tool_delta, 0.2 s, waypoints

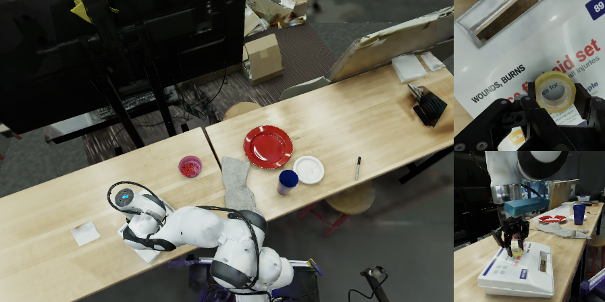R -359 1330 312, 0 100 0, -98 0 -20, 45. Camera 1422, -1 90 45, 100 1 0

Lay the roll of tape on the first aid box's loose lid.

R500499500500500500512
